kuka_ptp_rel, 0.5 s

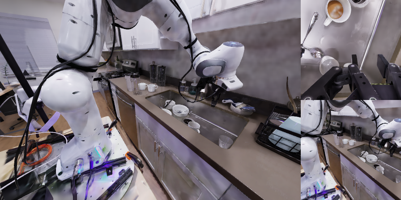R joints -8 26 -15 -107 34 146 28, 666 -234 116, 35 10 -93, 89 27 36, 38. Camera 29 -416 412, 53 72 -45, 80 -60 -1

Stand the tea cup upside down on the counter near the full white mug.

PTP_REL {A1 -1.91, A2 5.43, A3 0.41, A4 2.45, A5 4.71, A6 -3.28, A7 6.02}
GRIP(38.2)
